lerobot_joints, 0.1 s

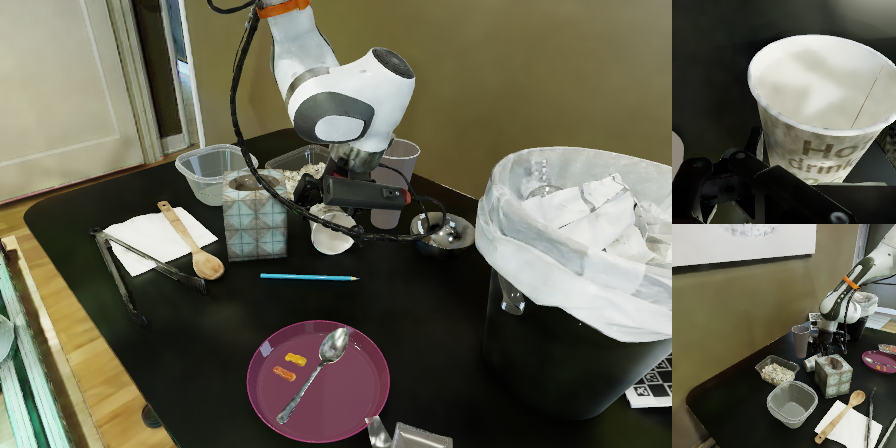R joints -28 42 24 -117 12 152 -82, 575 22 47, 0 37 -93, -88 44 18, 88. Camera 119 -501 492, 57 61 -55, 75 -66 4
{"j1.pos": -27.8, "j2.pos": 41.8, "j3.pos": 23.7, "j4.pos": -116.6, "j5.pos": 12.2, "j6.pos": 151.8, "j7.pos": -82.1, "grip.pos": 100}

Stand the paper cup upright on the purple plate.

{"j1.pos": -27.4, "j2.pos": 43.6, "j3.pos": 23.4, "j4.pos": -115.1, "j5.pos": 12.1, "j6.pos": 152.5, "j7.pos": -82.0, "grip.pos": 100}
